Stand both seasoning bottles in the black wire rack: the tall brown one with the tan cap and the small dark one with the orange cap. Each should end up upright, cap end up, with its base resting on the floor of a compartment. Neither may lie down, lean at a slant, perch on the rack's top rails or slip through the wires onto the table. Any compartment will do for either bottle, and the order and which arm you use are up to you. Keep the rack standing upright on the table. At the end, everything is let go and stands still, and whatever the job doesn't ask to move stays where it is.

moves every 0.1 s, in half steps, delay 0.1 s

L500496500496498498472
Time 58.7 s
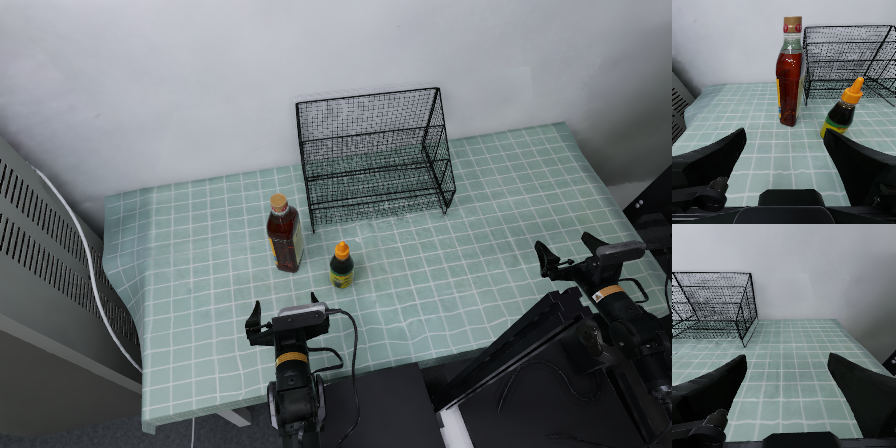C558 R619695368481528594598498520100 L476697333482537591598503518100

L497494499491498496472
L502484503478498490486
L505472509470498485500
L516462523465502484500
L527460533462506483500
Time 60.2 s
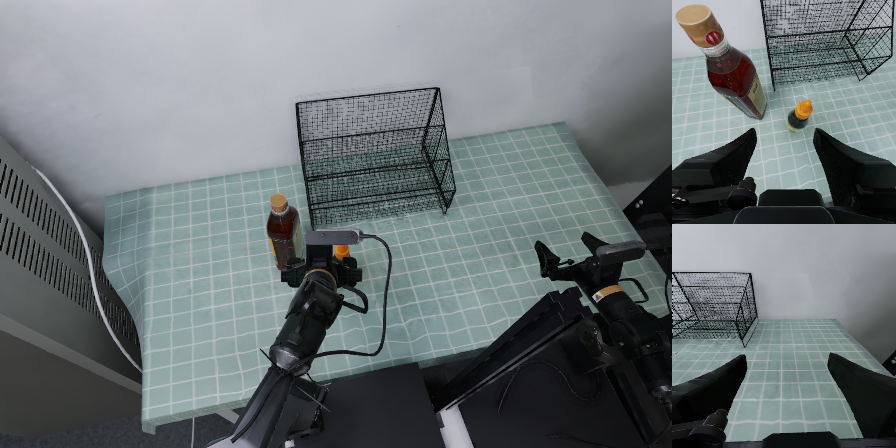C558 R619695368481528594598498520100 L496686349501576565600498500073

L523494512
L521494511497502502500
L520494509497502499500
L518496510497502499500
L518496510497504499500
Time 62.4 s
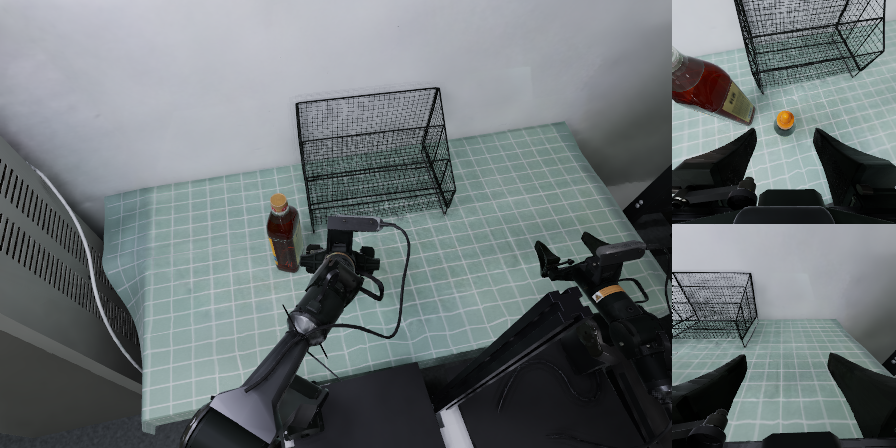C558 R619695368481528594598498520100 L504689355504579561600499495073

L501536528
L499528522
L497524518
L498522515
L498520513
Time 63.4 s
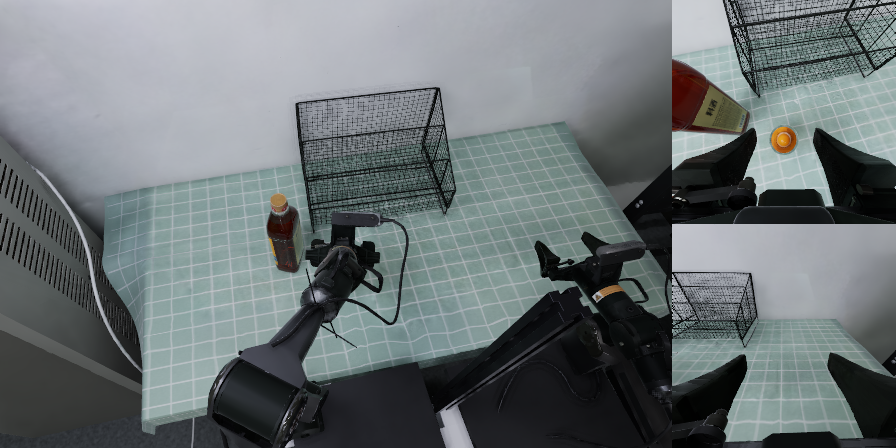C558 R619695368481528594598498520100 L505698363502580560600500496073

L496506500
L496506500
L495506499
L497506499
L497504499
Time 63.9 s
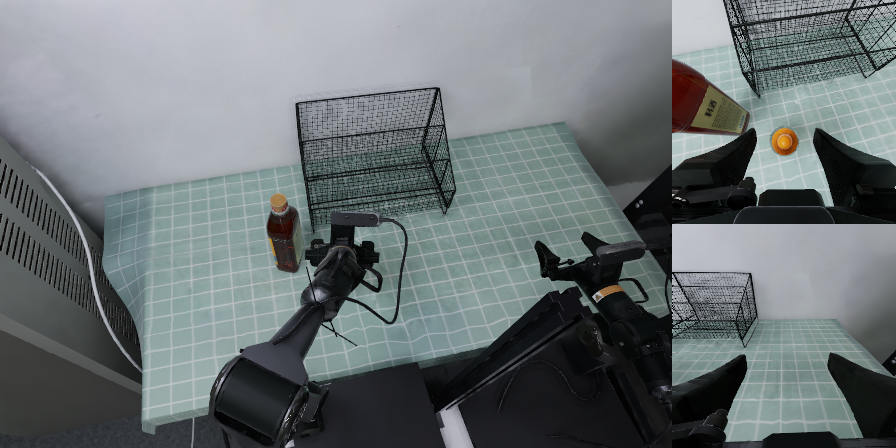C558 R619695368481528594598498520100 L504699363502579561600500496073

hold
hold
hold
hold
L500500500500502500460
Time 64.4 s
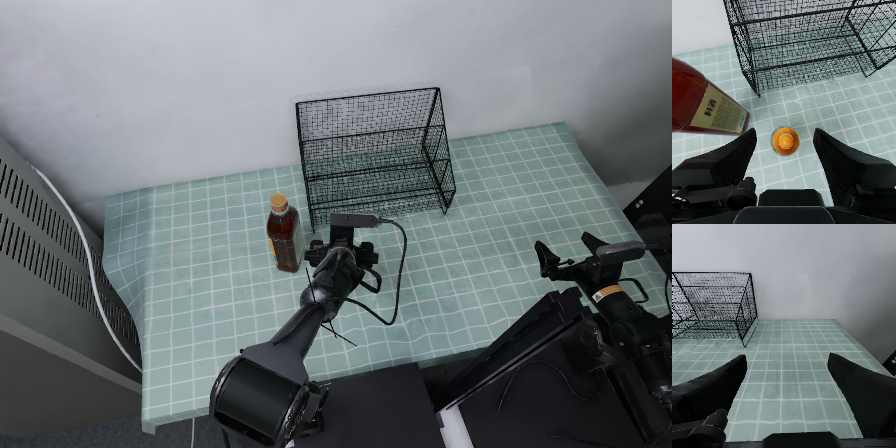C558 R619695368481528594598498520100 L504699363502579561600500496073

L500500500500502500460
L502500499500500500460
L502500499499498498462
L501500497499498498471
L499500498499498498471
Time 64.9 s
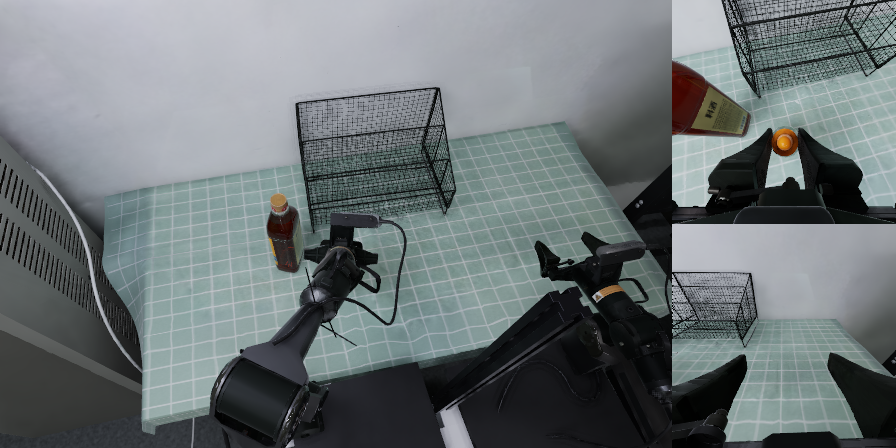C558 R619695368481528594598498520100 L504699364502579561600501494031

L502500499499498498471
L502486499
L499472498
L499434498
L498396501
L504360507506506499490
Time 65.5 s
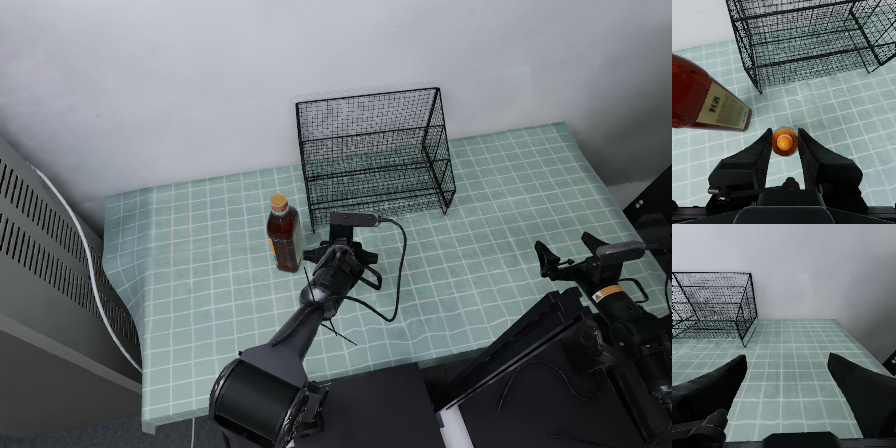C558 R619695368481528594598498520100 L503697362501582557600501496030

L507344512511508498490
L510348529511512498490
L515356544509512499490
L520388563509512499490
L522420575507512500490
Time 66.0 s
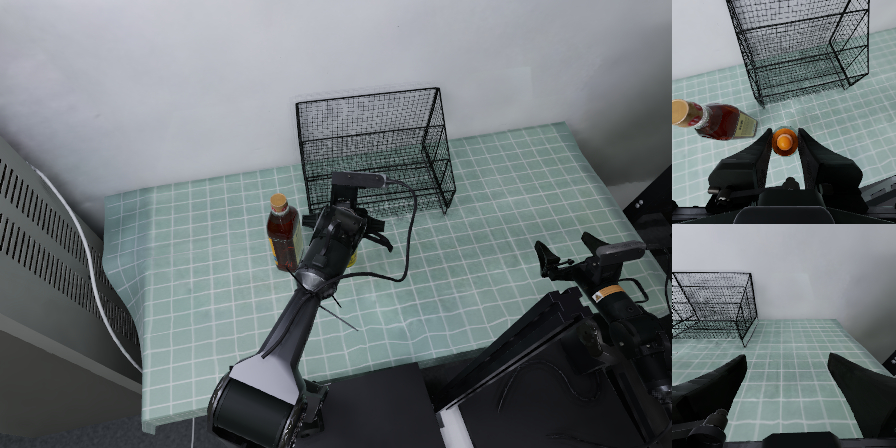C558 R619695368481528594598498520100 L505671367505581558600500491030

L521442576507510500490
L519456582507510500490
L518464587509508499490
L517468590509508499490
L515470589509508499490
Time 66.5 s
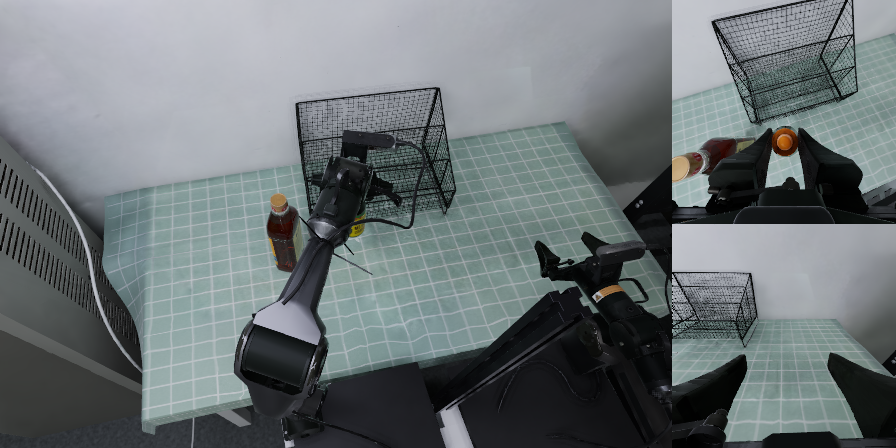C558 R619695368481528594598498520100 L510666383508582556599500486030

L513468583509508499490
L511466573511506498490
L509466560511504498490
L506466541511504498490
L505466535509504499490
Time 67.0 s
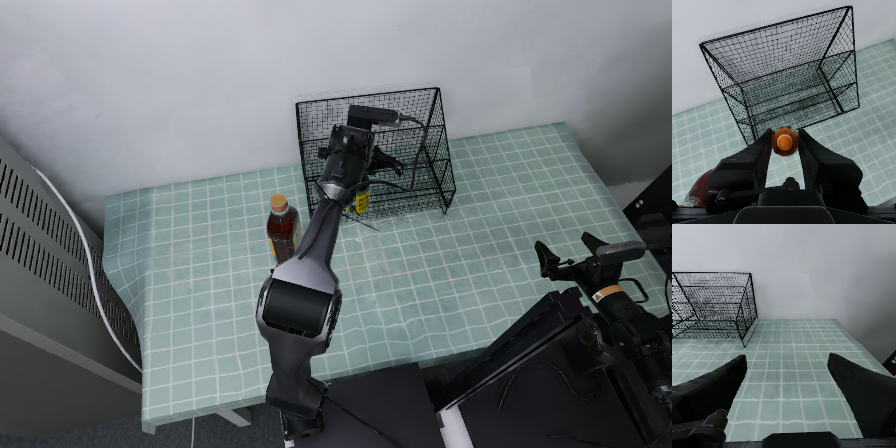C558 R619695368481528594598498520100 L512667397510583556599500483030

L503466531509504499490
L504466530511502498490
L503466528511502498490
L502464527511502498490
L501464525511502498490
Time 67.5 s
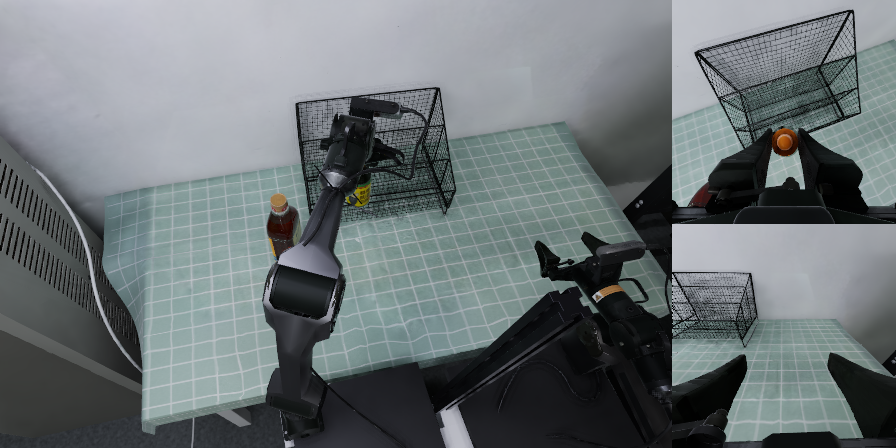C558 R619695368481528594598498520100 L513667402510583555598500482030

L503464524511502498490
L502464522511504498490
L500464516511502498490
L500464512512502500490
L500464507512502500490
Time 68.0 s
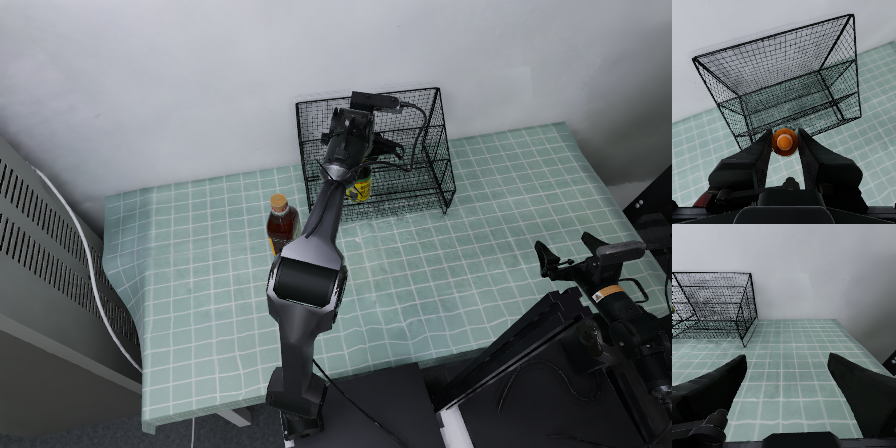C558 R619695368481528594598498520099 L513667405511583554598500481030

L500464507512502500490
L501464506512502500490
L500464507511502498490
L501468506511502498490
L500474504509500499490
L499482503
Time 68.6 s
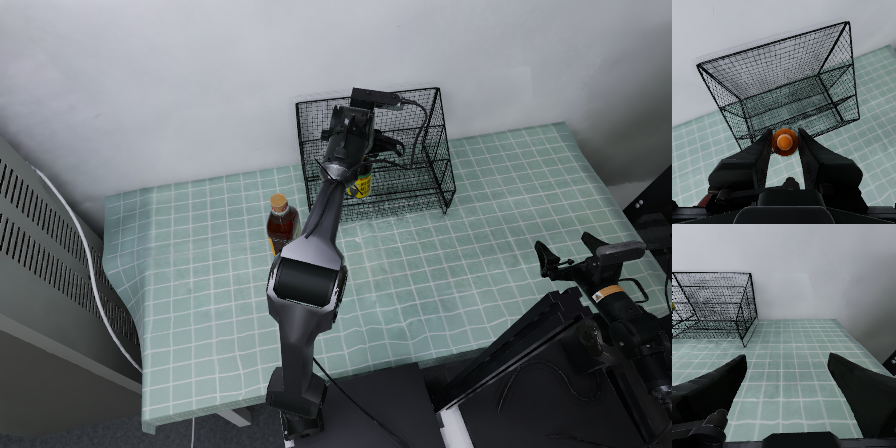C558 R619695368481528594598498520099 L513665406511582556598500481030

L501484502
L501488502
L501492502
hold
hold
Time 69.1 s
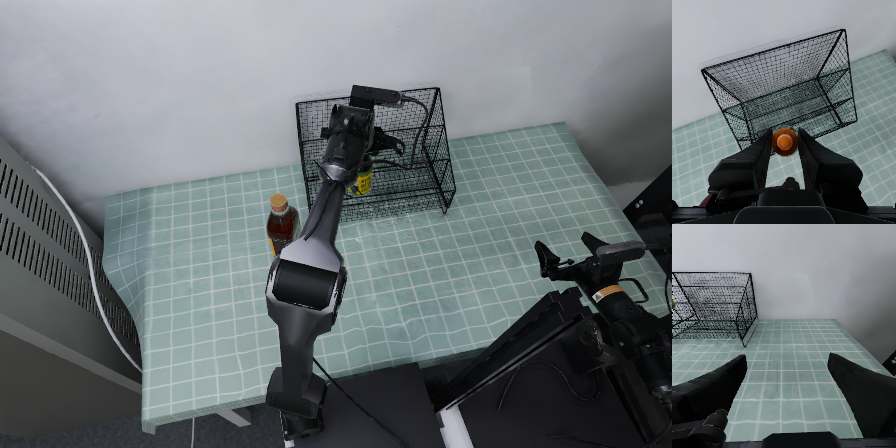C558 R619695368481528594598498520099 L513663406512580558598500480030

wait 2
L500510507
L498520513503500501490
L498538513
L498560508
L499580503
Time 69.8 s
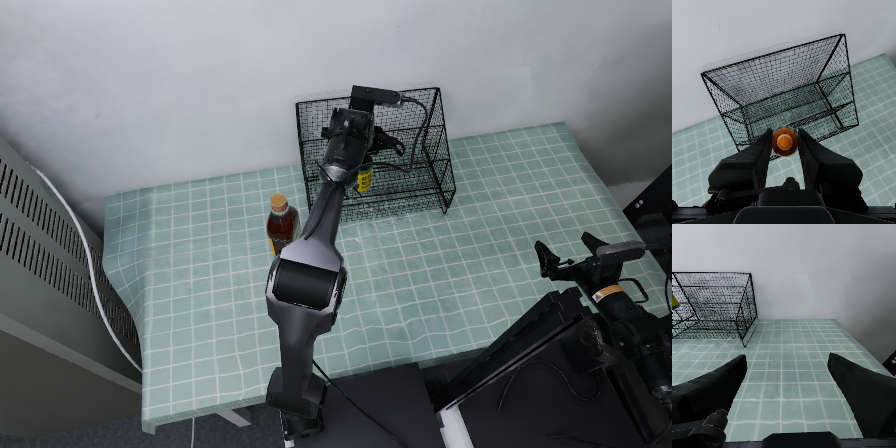C558 R619695368481528594598498520099 L514665408512579561598500481030

L499586498
L499566498
L501556497
L502550499
L499550498
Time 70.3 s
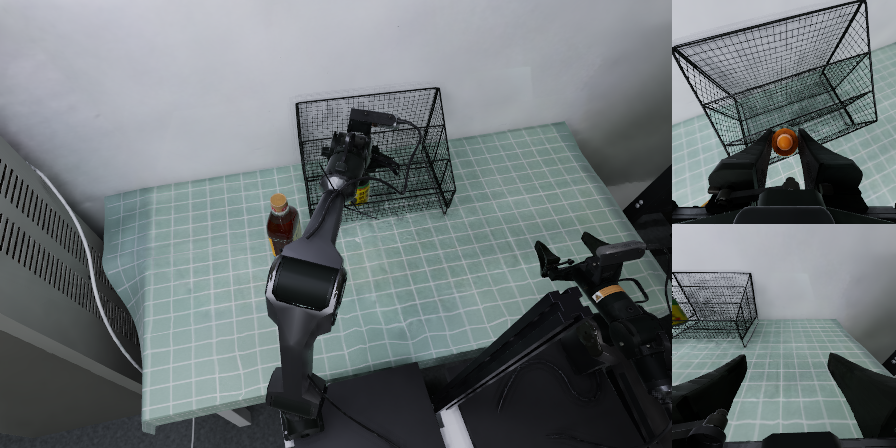C558 R619695368481528594598498520099 L513679408511579560598501481030

L499546498
L500540496
L501536497
L499534498
L499534498
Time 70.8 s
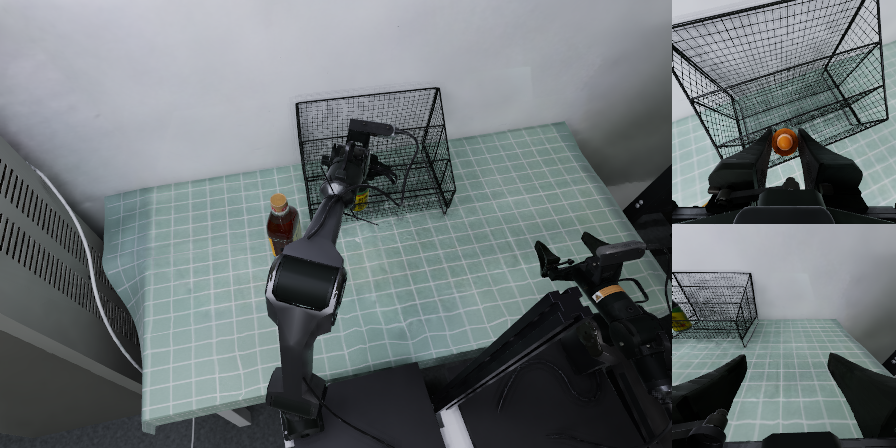C558 R619695368481528594598498520099 L513684408511579561598501481030

L499536498
L501538497
L501534497
L499530498
L499526498
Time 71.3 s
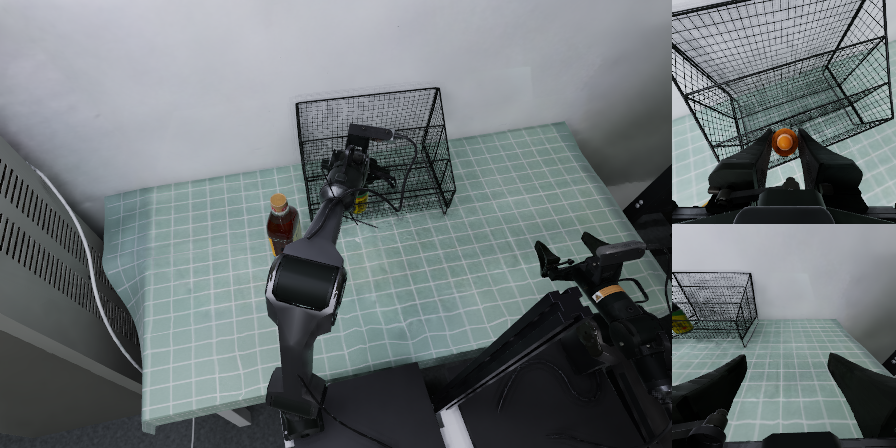C558 R619695368481528594598498520099 L513687408511578561598501481030

L499524498
L501524497
L501524497
L501522497
L502514499
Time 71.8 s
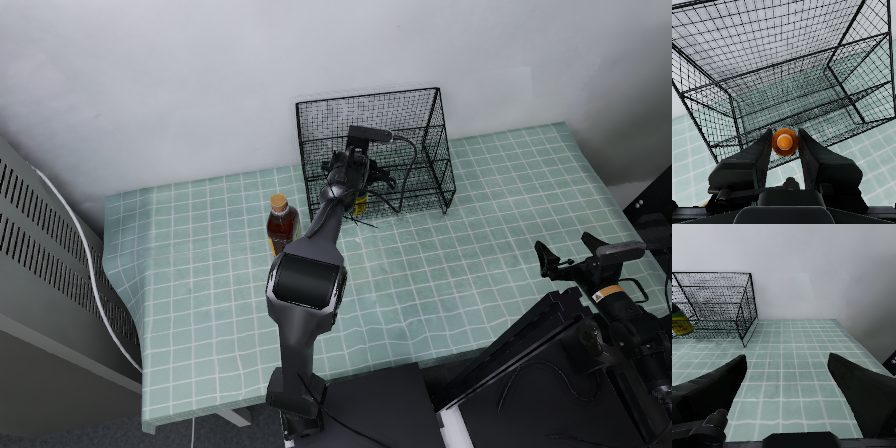C558 R619695368481528594598498520099 L513688408511579561598501481030

L501506497
L501504497
L501504497
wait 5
L500502500500500500540
L500502500500500500540
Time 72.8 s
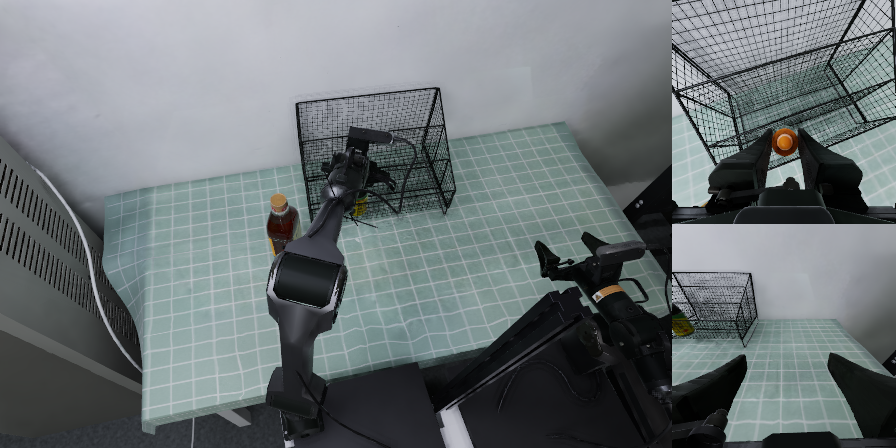C558 R619695368481528594598498520099 L513689408511579560598501481034

L499502498500500500534
L498504497498500501514
L498504497
L498504497
L498504497
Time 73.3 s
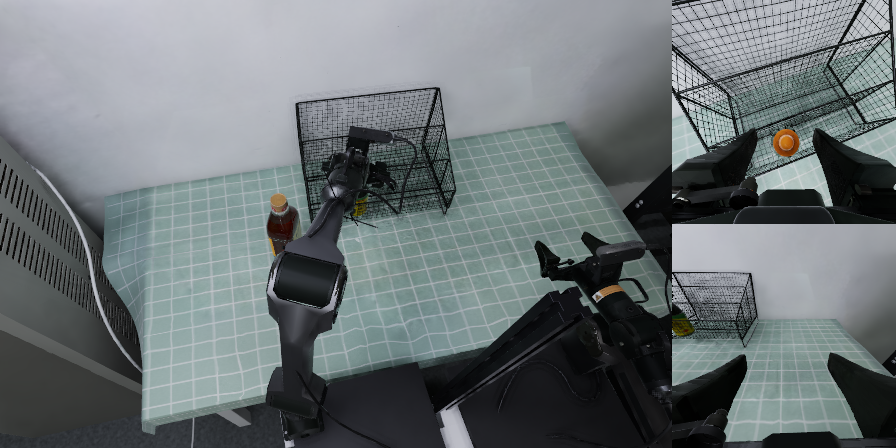C558 R619695368481528594598498520099 L513689408511578561598501481071

L498504497
L499490482
L497474469497498502500
L494452436496494505500
L492436409495488508500
L483442403496482509500
L475452410499478510500
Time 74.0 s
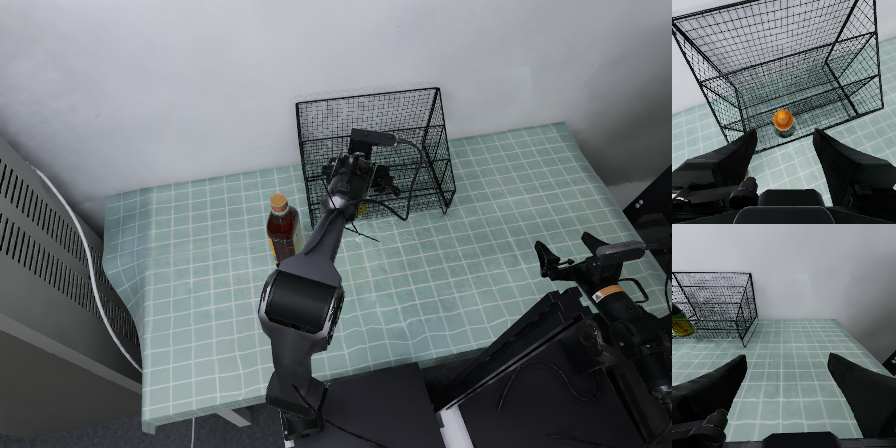C558 R619695368481528594598498520099 L513681398507579561599503484071

L469464418499478510500
L460468423503474510500
L454468428506472510500
L452470436508472509500
L445470440512468509500
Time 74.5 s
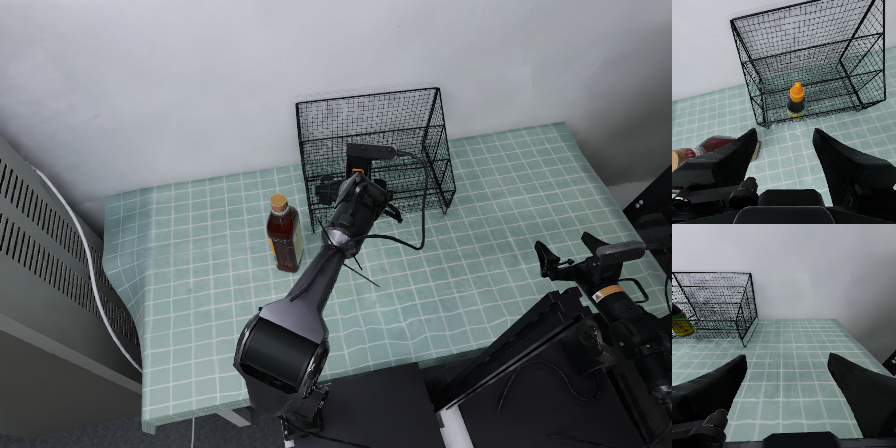C558 R619695368481528594598498520099 L507672382492577563599510501071

L440470440519466507500
L451478455515472505500
L448476461519472505500
L441474461524470504500
L435474458530468503500
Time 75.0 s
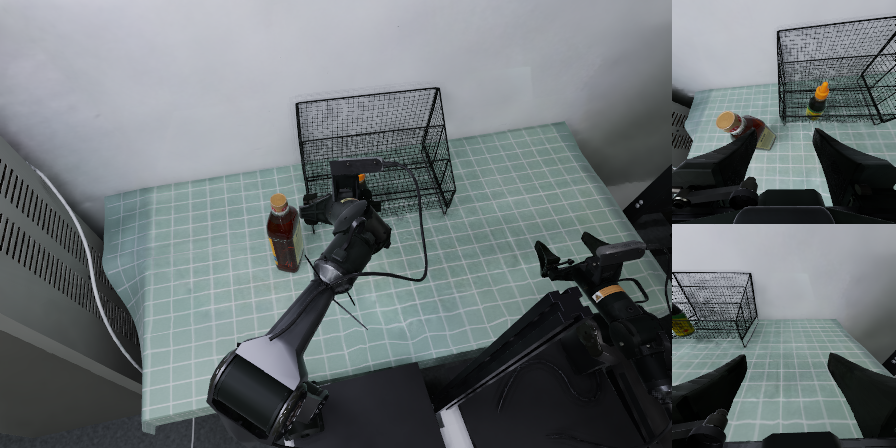C558 R619695368481528594598498520099 L497666371476568569597512521071

L431474460533466501500
L452482475522476501500
L455490480523478500500
L455494480526482501500
L458498481523482500500
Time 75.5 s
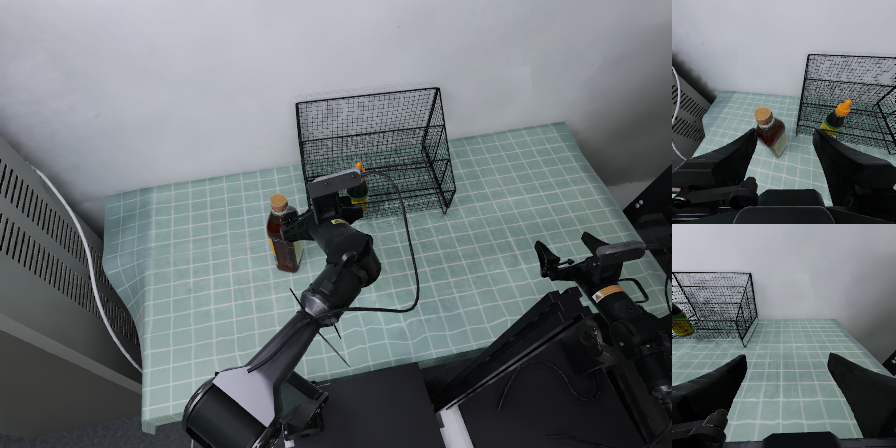C558 R619695368481528594598498520099 L487662365464554576592506539071

L467504488516486500500
L477510493512490500500
L480514494507492500500
L484514496505494501500
L484512496505496501500
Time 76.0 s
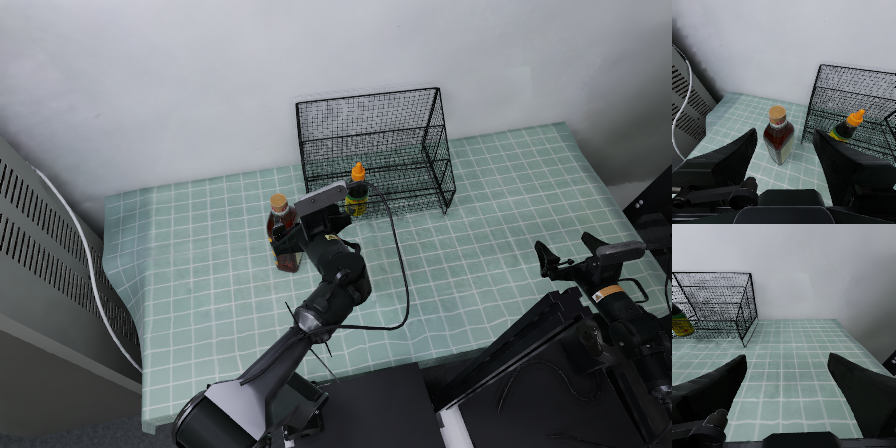C558 R619695368481528594598498520099 L482664363459547578589501546071

L485512498505496501500
L486510497505496501500
L487508498504496500500
L490504499
L493500500
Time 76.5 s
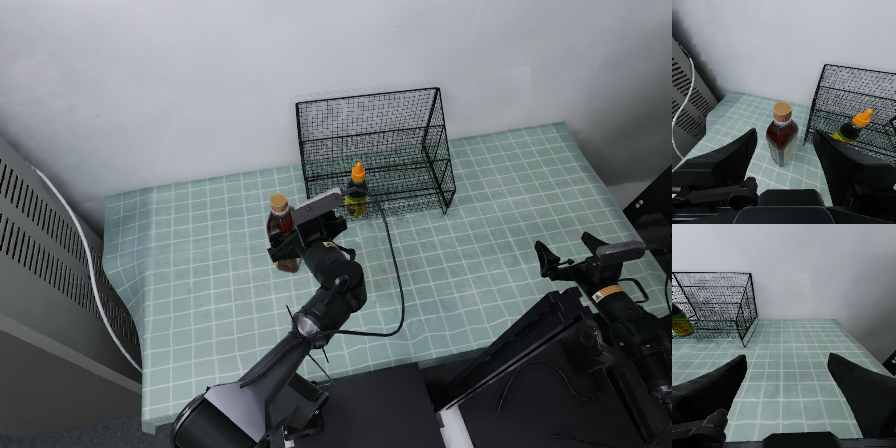C558 R619695368481528594598498520099 L480667362457545579588500548071

L495498499
L495498499
L495498499
L496498500
L496498500
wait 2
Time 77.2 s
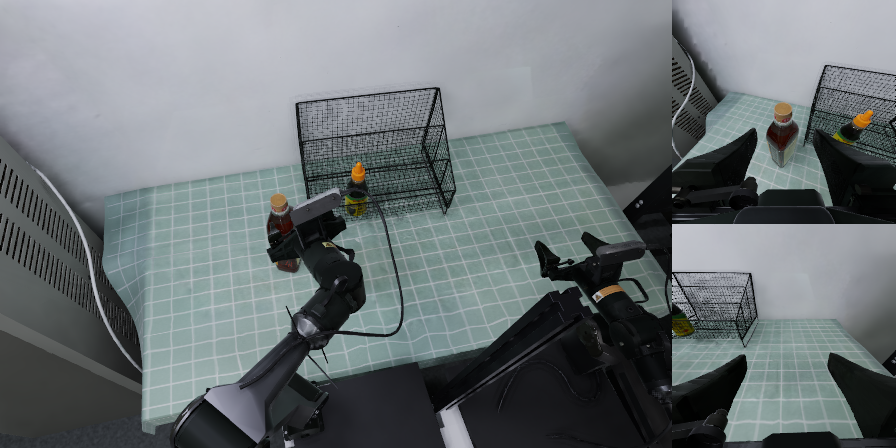C558 R619695368481528594598498520099 L480667362457544579588499548071

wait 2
L491508512
L483514527
L477522540501500502500
L479526546
L482530544
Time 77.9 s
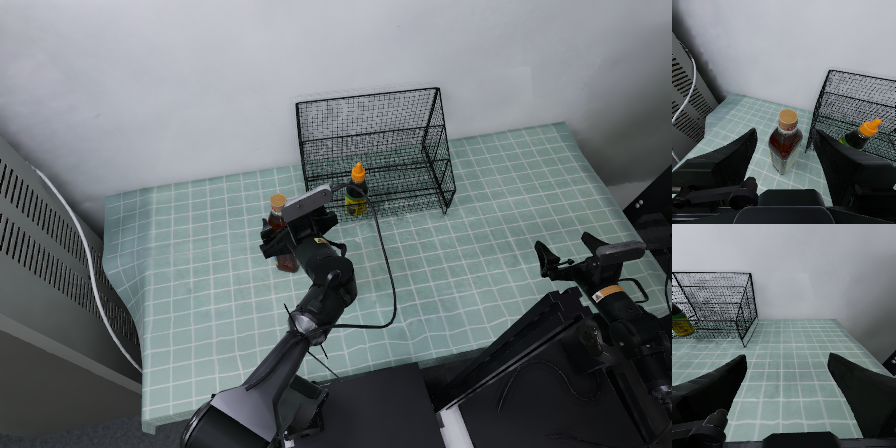C558 R619695368481528594598498520099 L475668366456542579587498550071

L489526535
L490522530
L491518524
L492518521
L494516520
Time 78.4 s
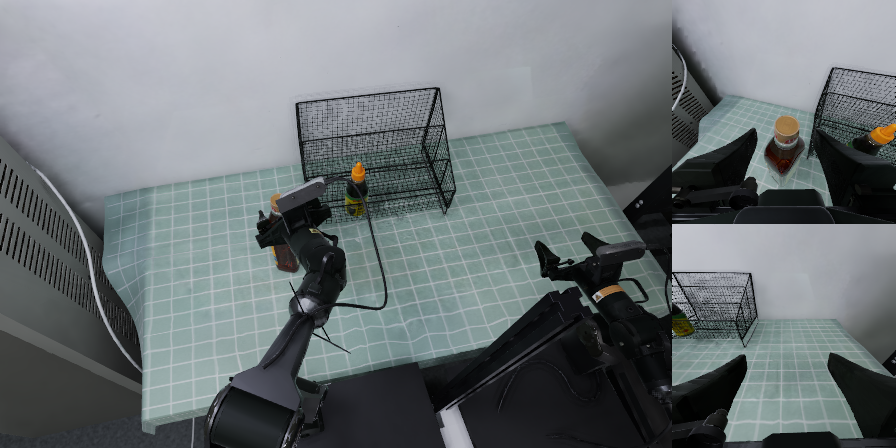C558 R619695368481528594598498520099 L473672372457542579587499549071

L494514518
L494514518
L494514518
L497510514
L499508510
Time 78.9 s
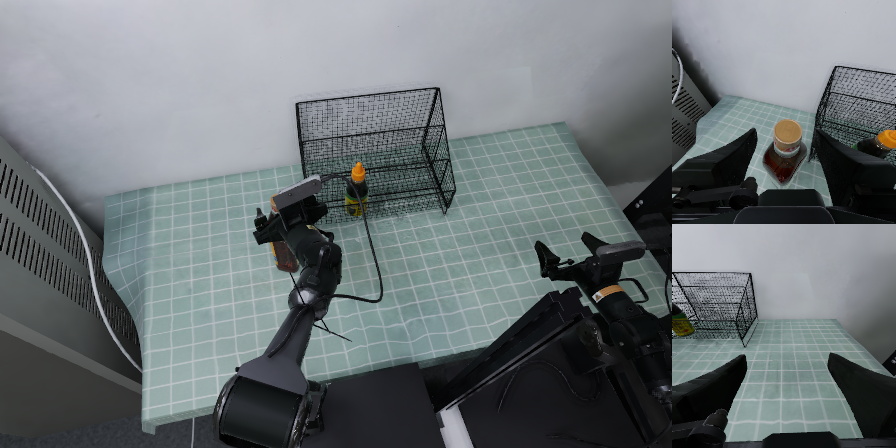C558 R619695368481528594598498520099 L471674375457543579588499548071

L501506506
L501504506
L501504506
L501504506
L500502504
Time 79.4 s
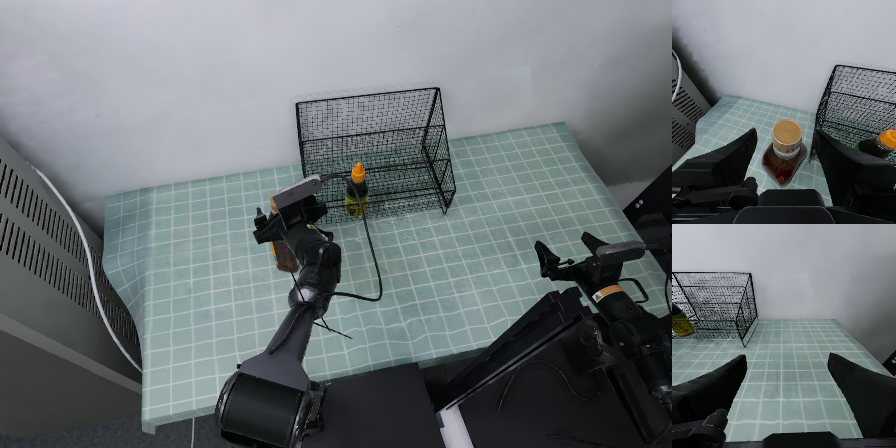C558 R619695368481528594598498520099 L471675375457543579588499548071

L500498504
L499496503
L501498502
hold
hold
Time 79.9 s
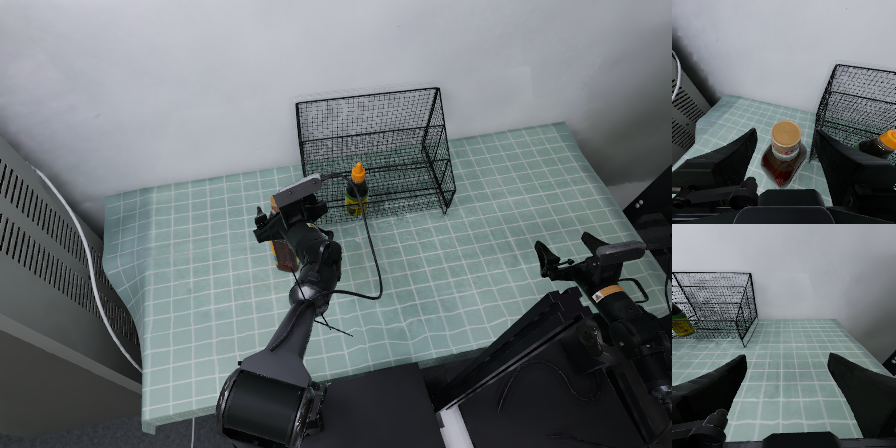C558 R619695368481528594598498520099 L471675376457543579588500548071

hold
L500500500500500500460
L500500500500500500460
L500500500500500500460
L500500500500500500464
L500500500500500500469
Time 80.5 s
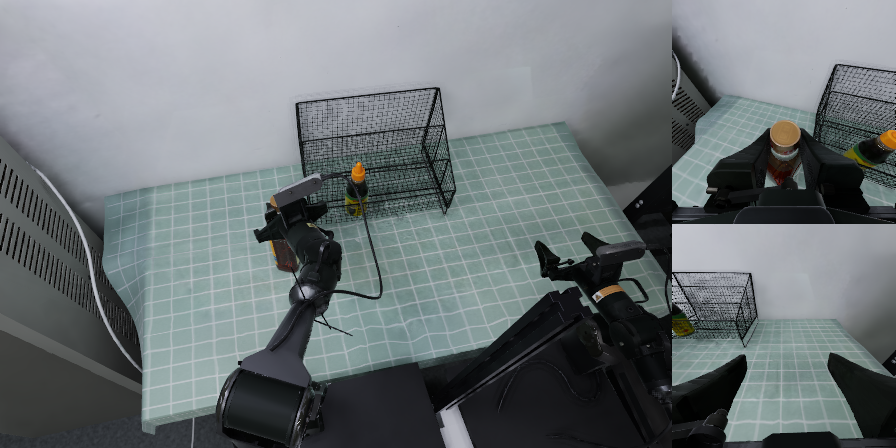C558 R619695368481528594598498520099 L471675376457543579588500548032

L500500500500500500470
L500500500500500500470
L500500500500500500470
L499488498
L499478498
L499446498
L499414498503502501490
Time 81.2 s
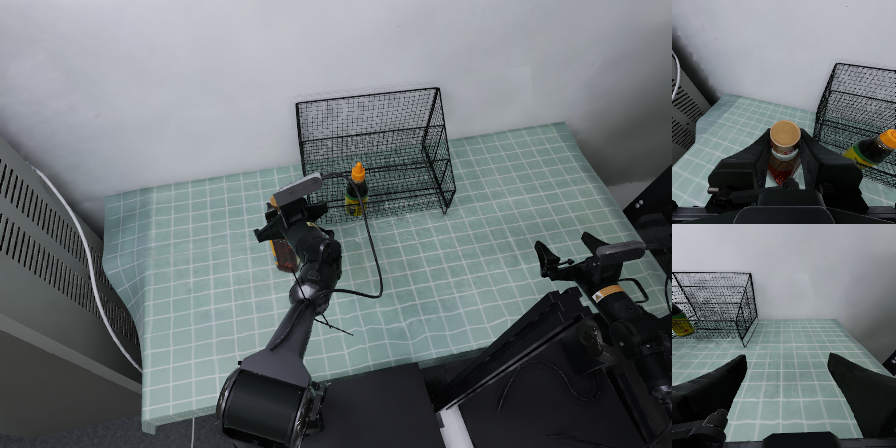C558 R619695368481528594598498520099 L471675376457545578588500548031

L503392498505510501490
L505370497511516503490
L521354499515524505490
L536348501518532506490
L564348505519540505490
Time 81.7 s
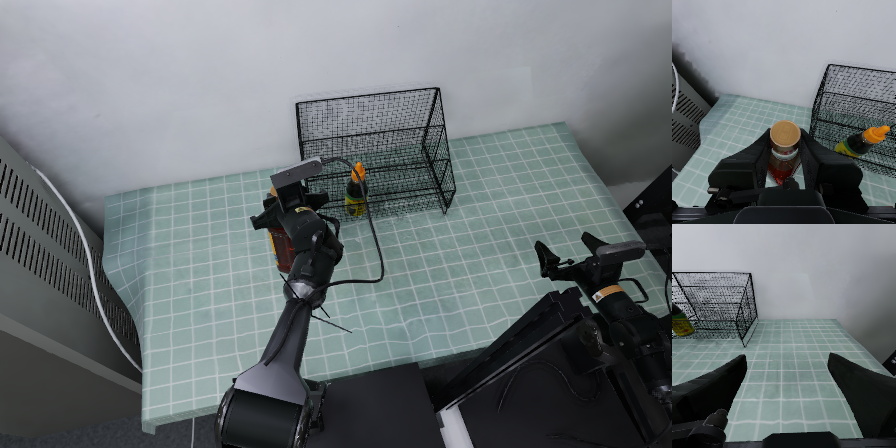C558 R619695368481528594598498520099 L473665375463552577591502542031

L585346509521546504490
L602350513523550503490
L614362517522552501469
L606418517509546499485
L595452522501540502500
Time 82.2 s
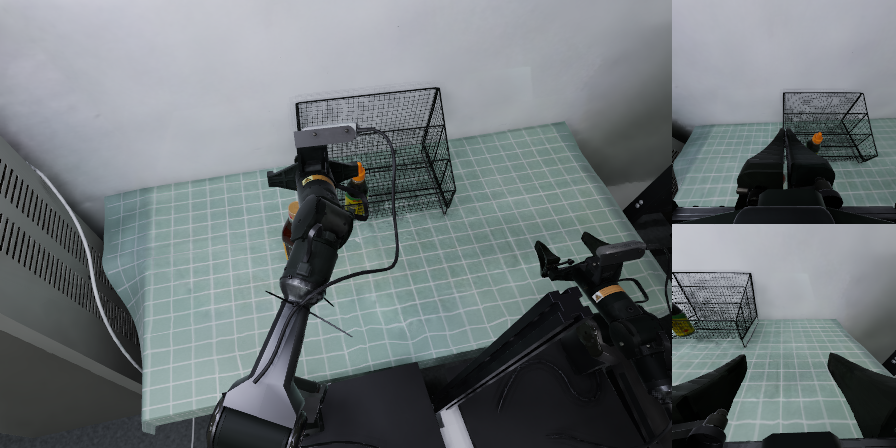C558 R619695368481528594598498520099 L491639379488544589599500513000

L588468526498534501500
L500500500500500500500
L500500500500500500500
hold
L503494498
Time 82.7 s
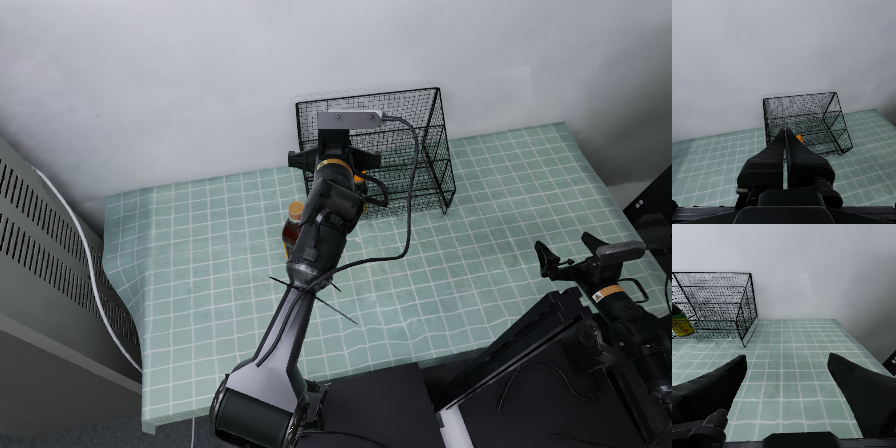C558 R619695368481528594598498520099 L500635382500544590600500500000

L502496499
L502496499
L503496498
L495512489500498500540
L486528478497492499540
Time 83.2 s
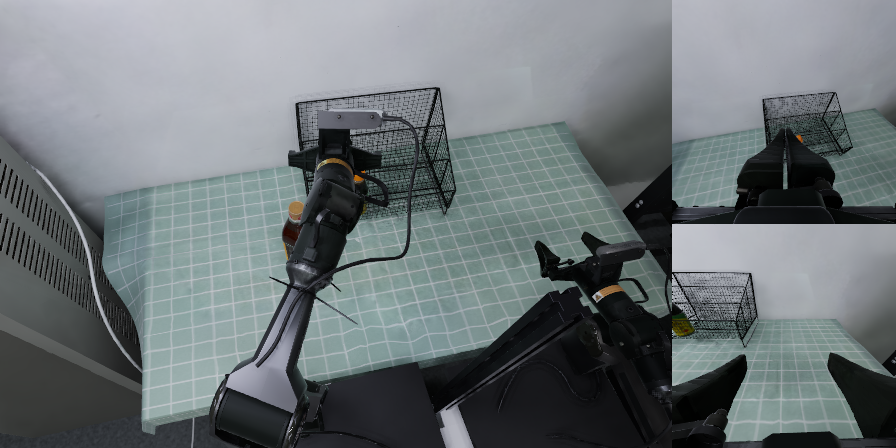C558 R619695368481528594598498520099 L500635382500544590600500500006

L476550465496488498540
L467560454497484499540
L465562451497484499526
L465562454500484500509
L465564454502484499500
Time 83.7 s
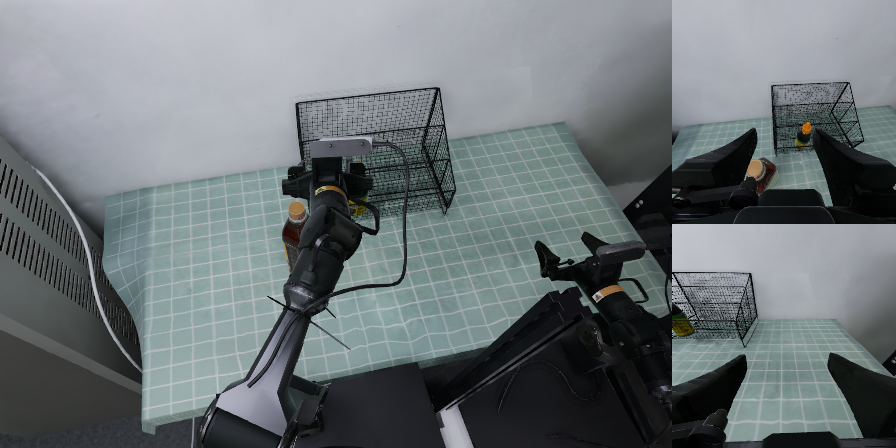C558 R619695368481528594598498520099 L495645375492547588600500509071

L466564455503484501500
L466564455505486501500
L466566455505488501500
L464566456505488501500
L469564472507492500500
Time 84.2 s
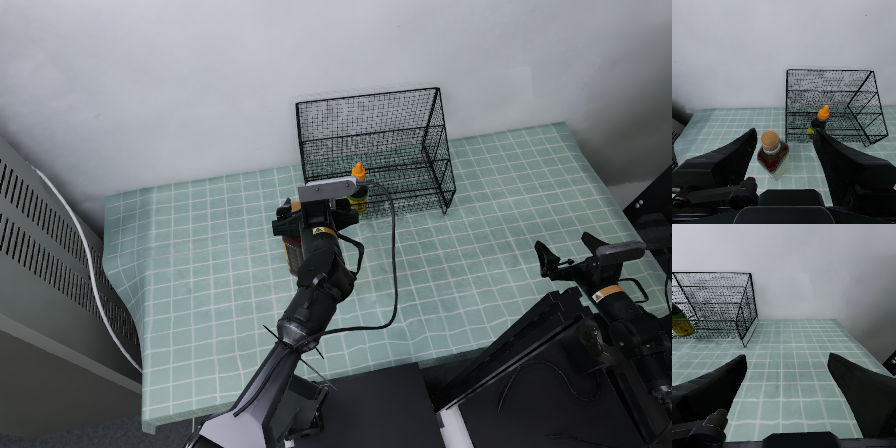C558 R619695368481528594598498520099 L488660366483546587598501519071

L470560485509494499500
L481538495507498500500
L489524513
L492516526
L493518530
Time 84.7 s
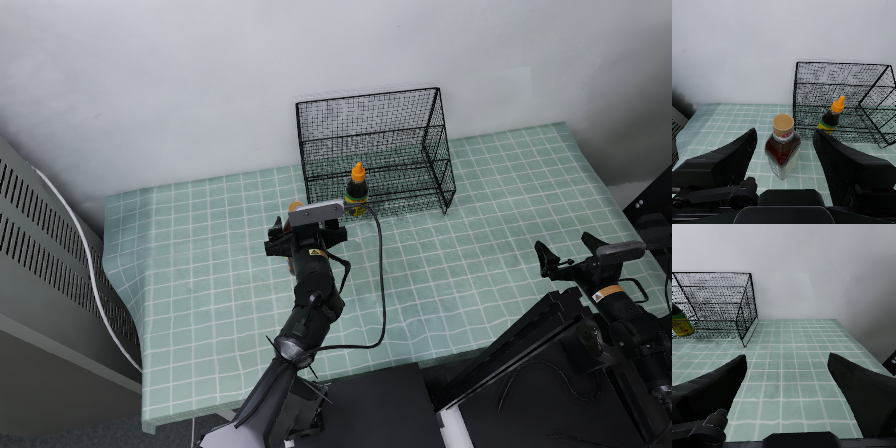C558 R619695368481528594598498520099 L483668364479542588597500523071

L495522526
L497522523
L497520518
L498518515
L498518515
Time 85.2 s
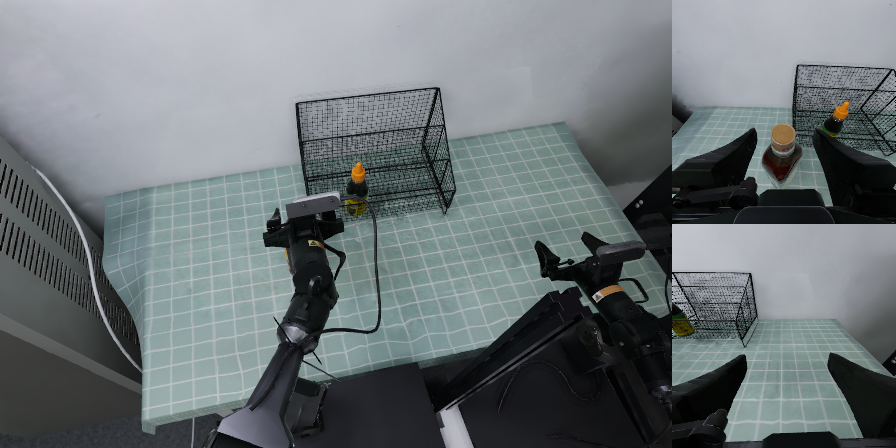C558 R619695368481528594598498520099 L482670370479541589597500523071

L498518515
L497516514
L498512508
L499508503
L500508500
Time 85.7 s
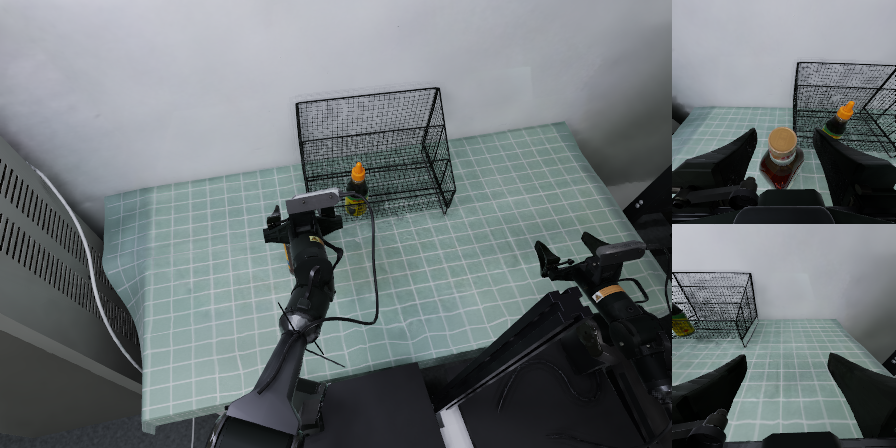C558 R619695368481528594598498520099 L482672372480542589597500522071

L500508500
L500508500
L500508500
L500506500
L499506498
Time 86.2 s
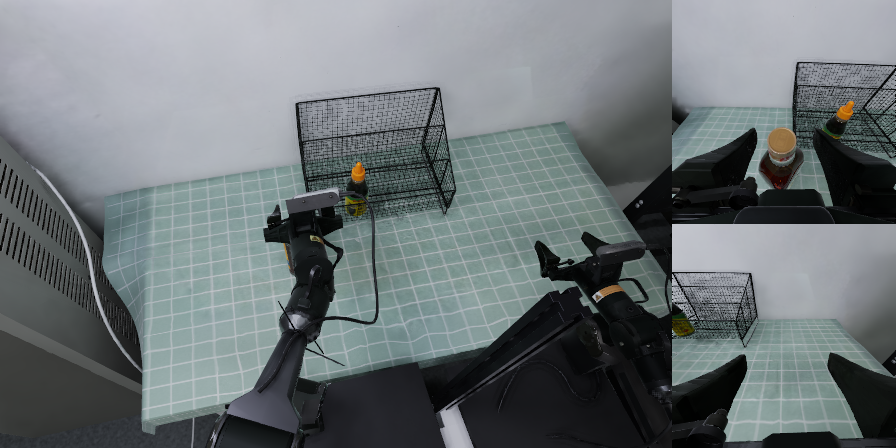C558 R619695368481528594598498520099 L482672373480542589597500522071

L499506498
L499504498
hold
hold
hold
L498508497500500500460
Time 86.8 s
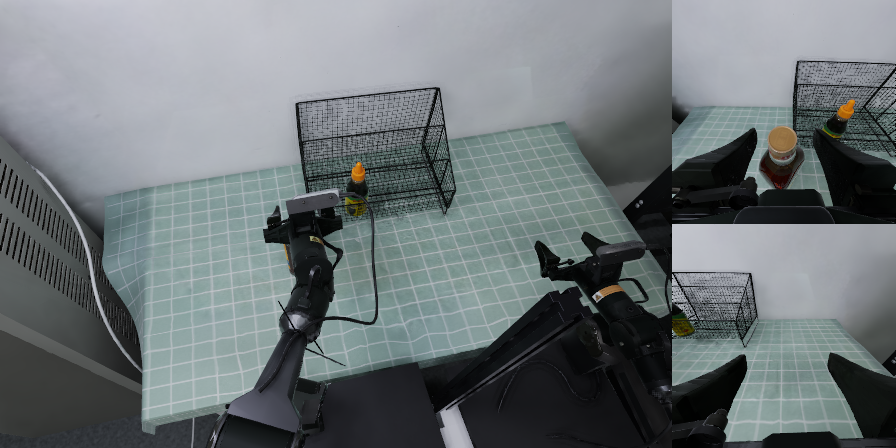C558 R619695368481528594598498520099 L482673373480542588598500522071

L493514492499500498460
L494512494499500498460
L498504497500500500463
L501500497500500500470
L501500497500500500470
